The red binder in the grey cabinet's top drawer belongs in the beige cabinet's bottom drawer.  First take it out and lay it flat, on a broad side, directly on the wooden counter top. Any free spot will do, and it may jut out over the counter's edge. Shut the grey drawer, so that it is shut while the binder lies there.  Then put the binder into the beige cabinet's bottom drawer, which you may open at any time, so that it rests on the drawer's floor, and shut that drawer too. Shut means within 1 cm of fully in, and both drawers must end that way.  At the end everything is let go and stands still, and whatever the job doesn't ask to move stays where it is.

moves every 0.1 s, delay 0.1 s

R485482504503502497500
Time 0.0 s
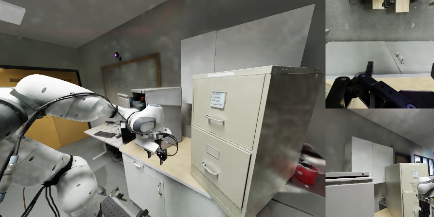C513 R480616381494600505418493557087e389515308

R471463507507503494500
R456446511510505491500
R445436510512506489500
R439433509513506489500
R438435508513506489500
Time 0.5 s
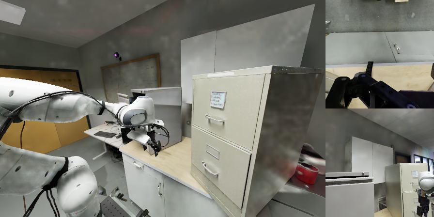C513 R470599386504599513420496559087e379522299

R438438510513506489500
R440440512512507489500
R442443515512507490500
R443444516511507491500
R445444518510507491500
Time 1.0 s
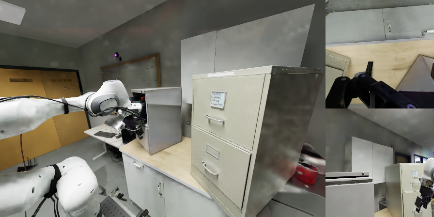C513 R448574394522593529424498565087e363541285

R446442521509507491500
R447442524508507492500
R448443527508507493500
R449445531507507493500
R450446534506507494500
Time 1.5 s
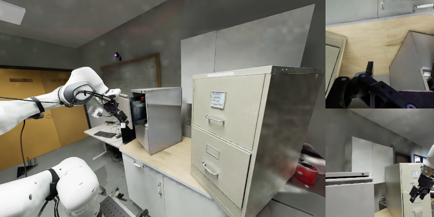C513 R432555404536586537429499570087e357547283

R452449538504507494500
R455450542503508495500
R459453549502508496500
R462455554501509496500
R468462552500508498500
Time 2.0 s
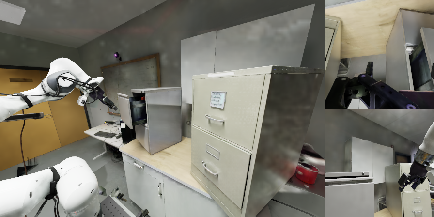C513 R415537419548577542434501575087e354544290

R473468549499507499500
R477472545498506500500
R483479533498505501500
R483479532498505501500
R482478533499505501500
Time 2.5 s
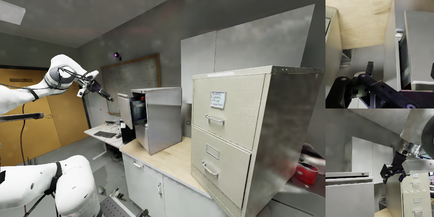C513 R406528434554575540439502579087e351536304

R480475536499505500500
R484480529498505500500
R486479531498505500500
R486477533498505500500
R484474537499505499500
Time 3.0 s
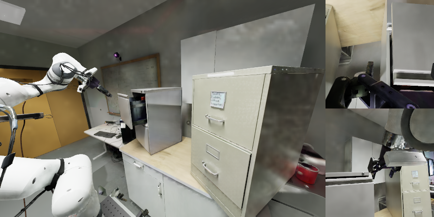C513 R399521446556573539441502581087e352531316

R488478530499504499500
R488477531499504500500
R488476532499504501500
R486474535499504501500
R489477530499503501500
